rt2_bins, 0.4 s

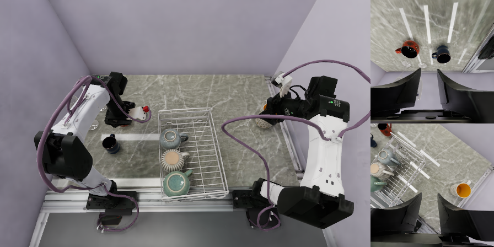R 269 -300 293, 61 52 -60, 64 -77 -1, 42. L 296 286 182, 3 -3 -100, -100 7 -4, 46. Camera -119 10 854, 51 -2 -86, -1 -100 1

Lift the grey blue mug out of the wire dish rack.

0 128 128 128 128 128 128 131 149 41 143 119 116 148 146
